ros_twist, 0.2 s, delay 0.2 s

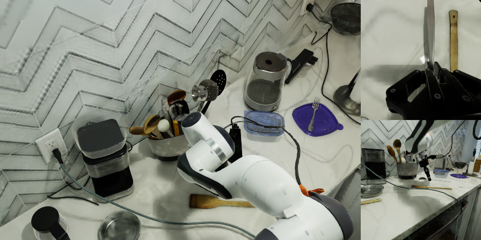R 569 -104 48, -26 -33 -91, -83 56 3, 11. Camera 29 422 1229, 56 -33 -76, -51 -86 0

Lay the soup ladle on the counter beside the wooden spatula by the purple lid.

twist: {linear: {x: 0.000, y: -0.002, z: -0.031}, angular: {x: 0.00, y: 0.02, z: 0.00}}
gripper: {position: 0.000}
